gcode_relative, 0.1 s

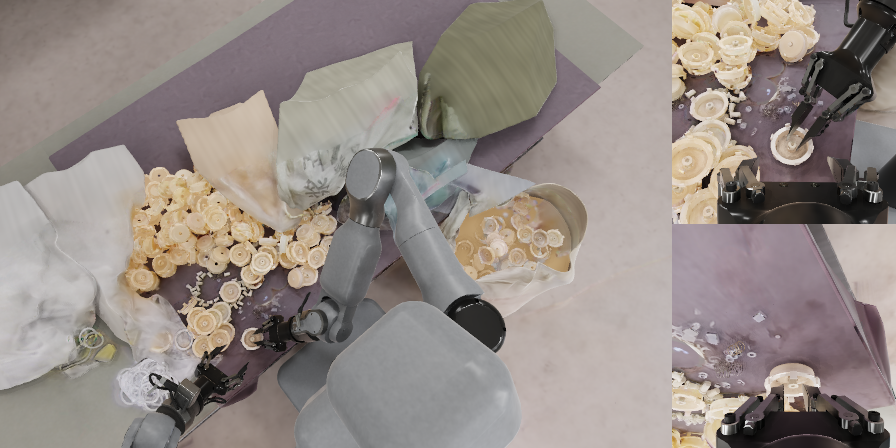R 294 152 25, 38 63 -68, -86 51 -1, 18. L 284 205 77, 19 -61 -77, -96 -29 0, 72. Camera 121 6 1201, 23 -19 -95, -64 -77 0

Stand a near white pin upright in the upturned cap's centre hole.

T1 G91 G1 X-1.2 Y-1.2 Z4.0 A0.0 B0.0 C0.0 S18.7
T2 G91 G1 X0.0 Y0.0 Z0.0 A0.0 B0.0 C0.0 S72.4
